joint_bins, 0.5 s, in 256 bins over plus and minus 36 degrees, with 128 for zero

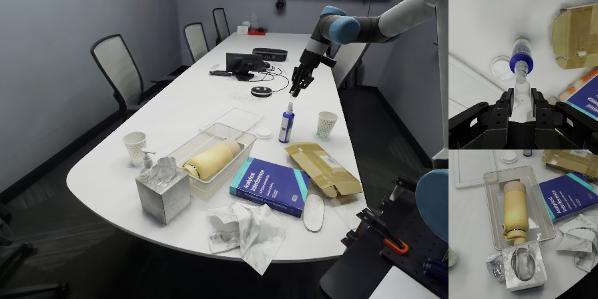R joints -216 -52 80 -116 -73 83, 684 -246 242, 15 26 -95, -87 49 0, 23. Camera 143 571 602, 63 -53 -57, -63 -78 2

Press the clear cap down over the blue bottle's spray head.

129 130 129 124 128 129 0
